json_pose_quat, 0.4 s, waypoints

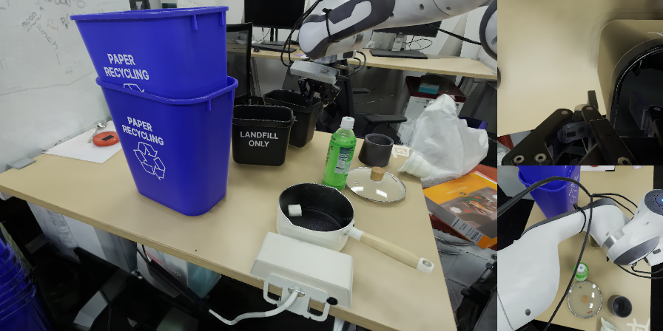R 792 -223 147, 12 -17 -98, 96 29 6, 39. Camera 258 506 468, 65 -54 -54, -63 -78 2
{"arm": {"position": [0.792, -0.223, 0.147], "rotation": [0.098, 0.596, 0.796, -0.034], "gripper": 0.039}}

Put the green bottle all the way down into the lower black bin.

{"arm": {"position": [0.778, -0.217, 0.182], "rotation": [0.097, 0.592, 0.799, -0.042], "gripper": 0.038}}
